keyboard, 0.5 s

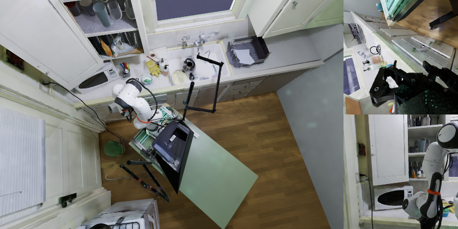R -364 1631 610, 58 66 48, -59 75 -30, 88. Camera 1689, 0 96 27, 100 0 0

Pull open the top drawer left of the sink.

> d15 f62 w5 i4 e2 l5
